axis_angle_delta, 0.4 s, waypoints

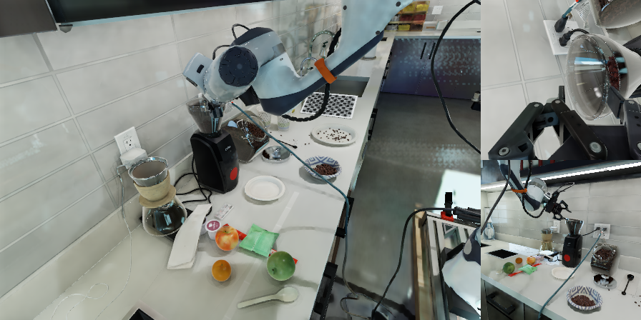R 764 -71 371, 68 -59 -43, -32 29 -90, 55. Camera 302 529 622, 43 -72 -55, -88 -48 -7

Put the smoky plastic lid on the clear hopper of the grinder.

position: -3.2 2.5 2.0; rotation: 0.23 0.78 0.58 1.7; gripper: 8.4
